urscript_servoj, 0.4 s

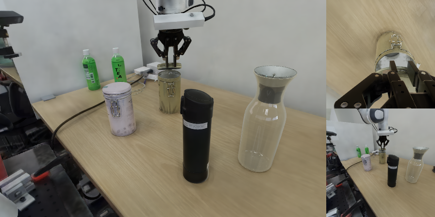R joints 16 12 -9 -121 17 140 -61, 597 96 212, 11 16 -98, -82 58 0, 23. Camera 130 -403 392, 57 68 -46, 75 -66 -6
servoj([0.2750, 0.2109, -0.1604, -2.1141, 0.2896, 2.4400, -1.0684])
rq_move(189)

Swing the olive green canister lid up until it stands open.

servoj([0.3351, 0.2781, -0.1874, -1.9308, 0.0694, 2.2083, -0.9219])
rq_move(254)
